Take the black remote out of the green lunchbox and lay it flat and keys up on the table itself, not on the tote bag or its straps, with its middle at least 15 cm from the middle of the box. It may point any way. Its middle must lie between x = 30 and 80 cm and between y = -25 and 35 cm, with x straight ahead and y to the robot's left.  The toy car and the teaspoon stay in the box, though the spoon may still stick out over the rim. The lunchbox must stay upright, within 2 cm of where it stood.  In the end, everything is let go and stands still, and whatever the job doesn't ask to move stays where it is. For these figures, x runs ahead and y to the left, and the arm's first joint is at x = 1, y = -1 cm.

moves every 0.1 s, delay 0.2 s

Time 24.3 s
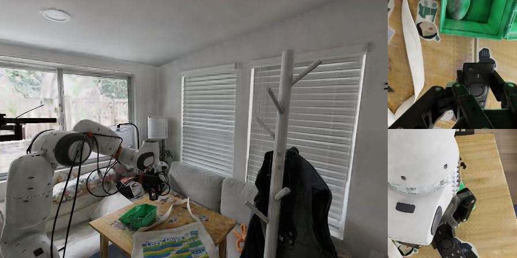C507 R447639522502599515403498523037e394539411

R504533509500502497490
R503530506500502497490
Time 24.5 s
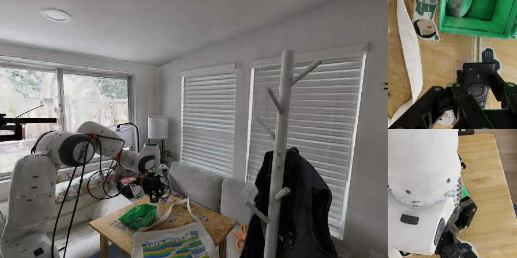C507 R447643524501599515403498523037e395540413

R501525504
R501521502
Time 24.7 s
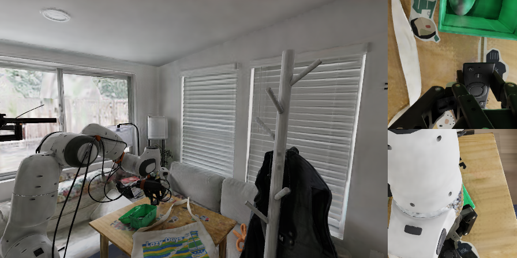C507 R448648525502599515403498523037e397541416

R500516500
R500513499
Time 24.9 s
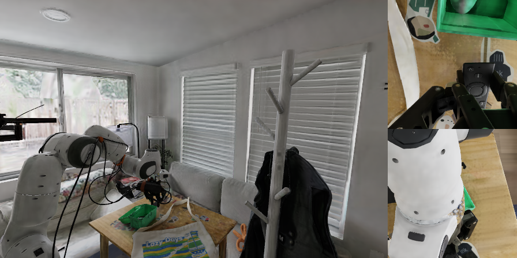C507 R448651526502599515403498524037e398542417

R500509499
R499506499
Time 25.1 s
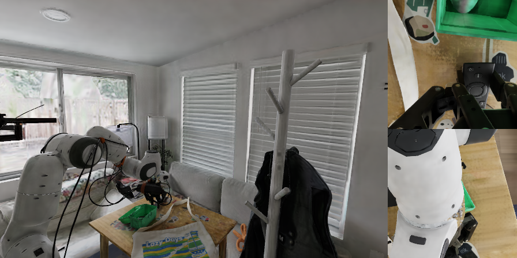C507 R448653526502599515403498524037e399543418

R499505498
R499505498
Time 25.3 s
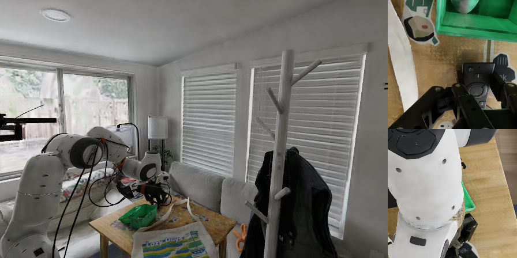C507 R448654526502599515403498524037e399543419

R499505498500501498518
R499504498500501498517
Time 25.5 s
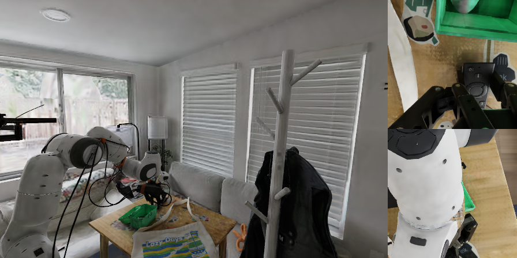C507 R449654526502599515403499524037e399543419

R499503498500500499517
R499502498500500500510
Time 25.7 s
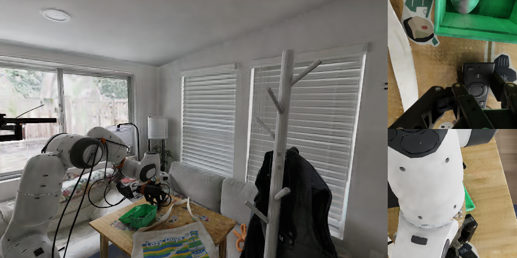C507 R449655526503599515403500524040e399543419

R500501498
R501499498
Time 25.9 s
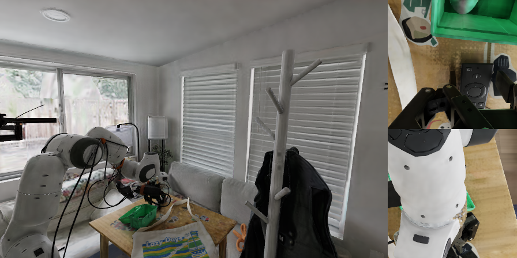C507 R448655526504599515403500524054e399543419

R501499499
R501499499
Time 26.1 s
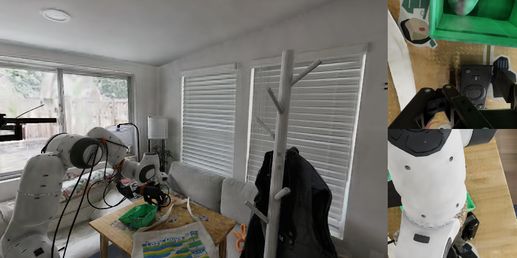C507 R448656526504599515403500524054e399543419

R501499499
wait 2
R499487500
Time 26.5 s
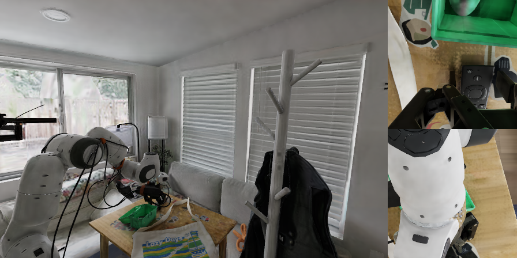C507 R448656526504599515403500525054e399543419

R499476499
R499457498500500500515
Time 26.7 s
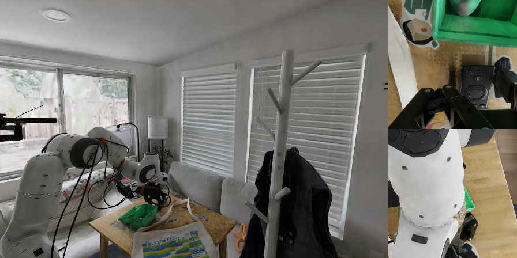C507 R449655526504599515403500525054e399543418

R498442496499500501515
R497436494499500501531
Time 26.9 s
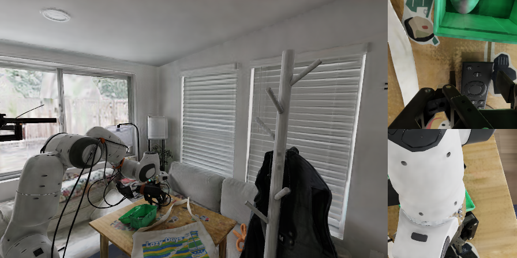C507 R449653526505599516403501525055e398542417

R496437493499500501521
R495458495499500502519
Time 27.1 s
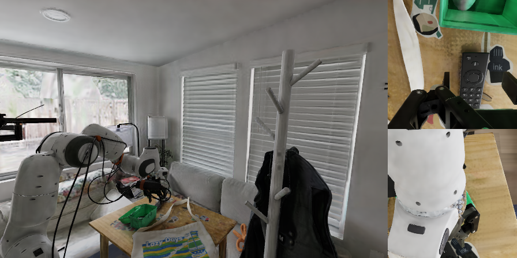C507 R449645526505599516403501525068e396541415

R495478497499500503510
R496494499499500503500
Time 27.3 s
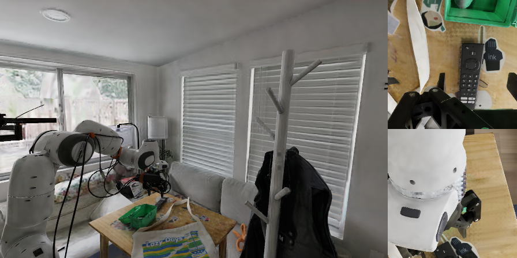C507 R449635525507598516403502525082e394539411

R497501501498500503500
R497502501498500503500
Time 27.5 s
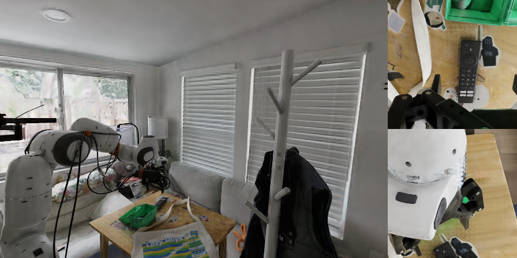C507 R449631524507598516403503525088e393538410

R497502502499500503500
R498501504
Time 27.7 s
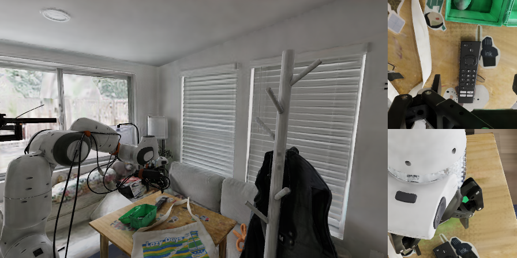C507 R449631524507599516403503525088e392538409

R499500504
R500500503
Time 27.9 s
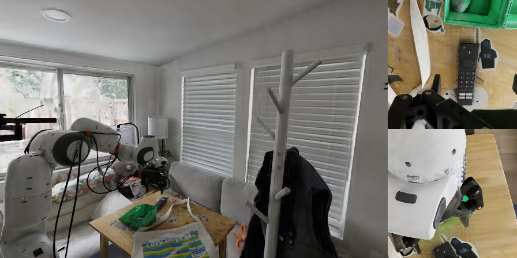C507 R448631523506599515403502525088e393538410

R501500503
hold
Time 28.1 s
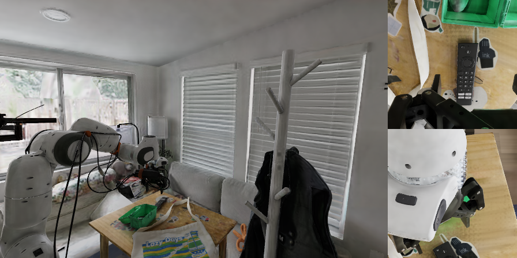C507 R448632524505599515403501526088e393538410

hold
hold
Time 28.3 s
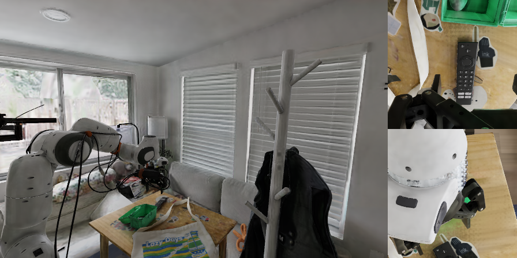C507 R448632524504599515403500525088e393538410

hold
hold
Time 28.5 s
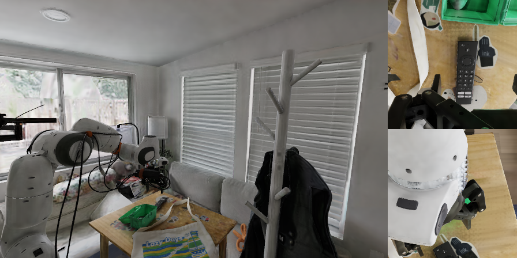C507 R448632525504599515403500525088e393539411

hold
hold
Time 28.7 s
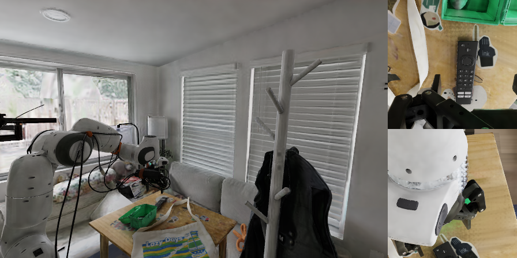C507 R448632525504599515403500525088e393539411

hold
hold
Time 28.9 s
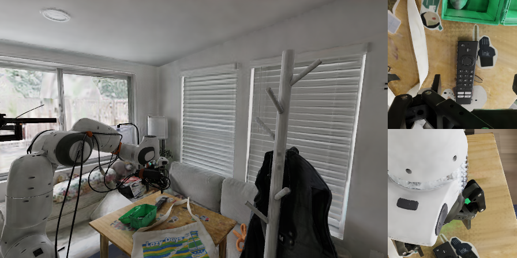C507 R448632525504599515403500525088e393539411

hold
hold
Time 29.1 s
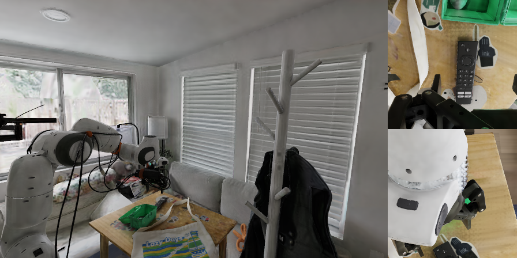C507 R448632525504599515403500525088e393539411

hold
hold
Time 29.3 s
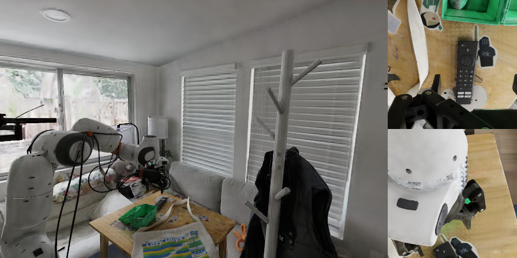C507 R448632525504599515403500525088e393539411

hold
hold
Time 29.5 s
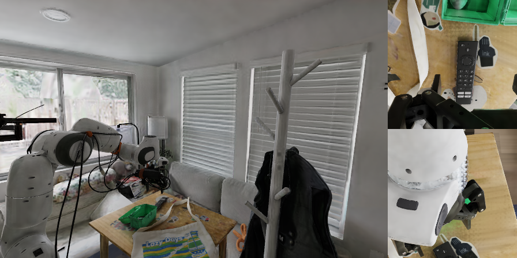C507 R448632525504599515403500525088e393539411

hold
hold
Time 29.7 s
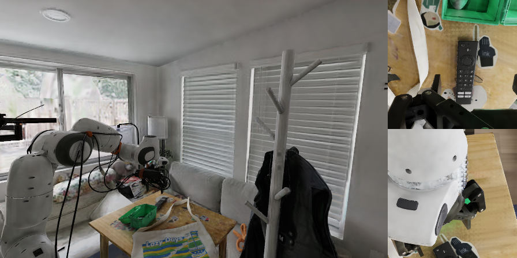C507 R448632525504599515403500525088e393539411

done
